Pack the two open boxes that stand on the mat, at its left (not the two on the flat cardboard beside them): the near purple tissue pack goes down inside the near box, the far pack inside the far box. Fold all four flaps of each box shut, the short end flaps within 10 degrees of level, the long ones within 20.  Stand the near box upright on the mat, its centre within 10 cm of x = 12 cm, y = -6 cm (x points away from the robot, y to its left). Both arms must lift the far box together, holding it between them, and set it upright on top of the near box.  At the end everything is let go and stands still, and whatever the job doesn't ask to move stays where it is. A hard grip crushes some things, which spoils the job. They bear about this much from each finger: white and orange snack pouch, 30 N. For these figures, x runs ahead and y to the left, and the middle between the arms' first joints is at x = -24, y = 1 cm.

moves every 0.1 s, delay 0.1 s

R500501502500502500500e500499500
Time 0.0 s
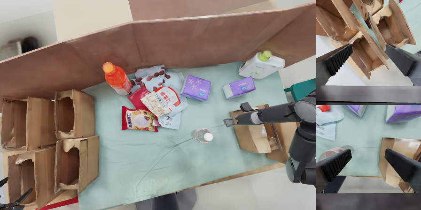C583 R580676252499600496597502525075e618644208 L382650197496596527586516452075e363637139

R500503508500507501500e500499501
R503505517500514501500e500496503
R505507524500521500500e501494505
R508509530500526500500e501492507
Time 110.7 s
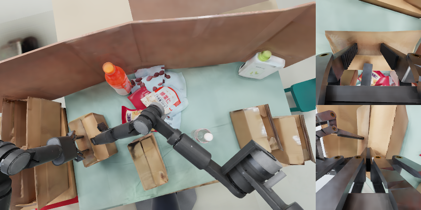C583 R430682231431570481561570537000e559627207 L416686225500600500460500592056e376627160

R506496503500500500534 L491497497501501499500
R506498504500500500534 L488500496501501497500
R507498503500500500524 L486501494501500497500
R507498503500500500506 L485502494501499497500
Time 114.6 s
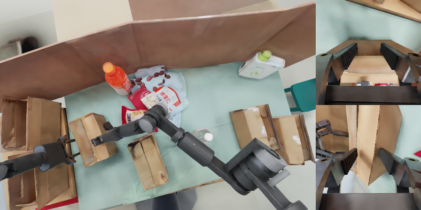C583 R431690231431570481561570537053e561628208 L407695222512599506460499592056e366634147

R495499497 L503500500
R496499498 L502500500
R497499498 L503500500
R497499498 L502500500
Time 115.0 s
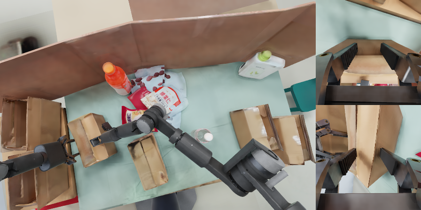C583 R430691231432571481562569537056e560627207 L407695222512599506460500591056e366634147

R498499498
R498493499 L502494500
R498487499 L502488500
R499484499 L502485502
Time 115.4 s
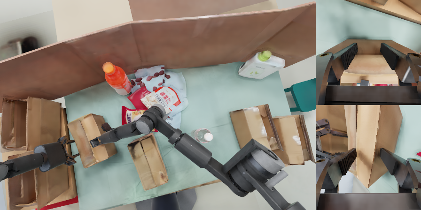C583 R430689230432571481562569537056e560626208 L407693221512599505459501591056e366633147

R499483500 L502485502
R498484501e501490507 L501485502
R498490501e500492505 L501491502
R499496501 L502496502
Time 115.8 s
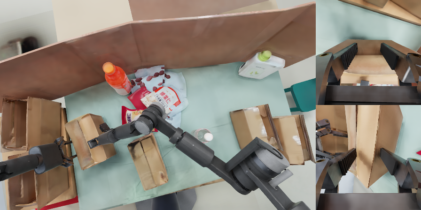C583 R430685231432571481562569538056e561625209 L407689221512599505459501591056e365632148

R499498499 L502499501
R499498499 L502499501
R499498499 L502499500
R498498499 L502499501
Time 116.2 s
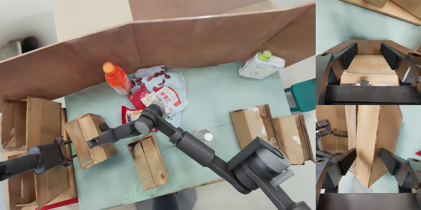C583 R430684231432571481562569538056e561624210 L407689221512599505459500591056e365632148

R498498500 L502499501
R499498499
R499498499
R498498499
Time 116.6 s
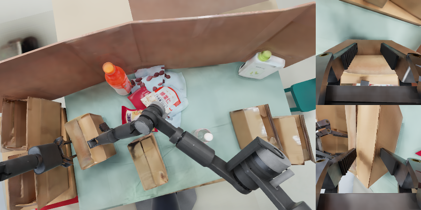C583 R430684231432571481562569538056e561624210 L407689221512599505459500591056e365631149

R498499499 L502499501
R499499499
R499498499
R498498500
R500493499 L503494500
R502487497 L505488499
R503484498 L506485500
R502484499 L506485501
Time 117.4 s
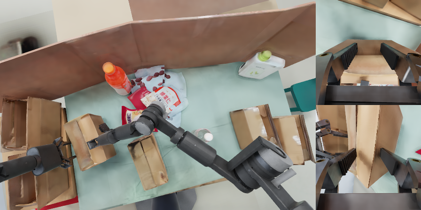C583 R432681230432571481562569537056e563624211 L408685220512599504459501591056e365630149

R502485499 L506485500
R503485499 L506485500
R503485499 L506486500
R502484499 L506485500
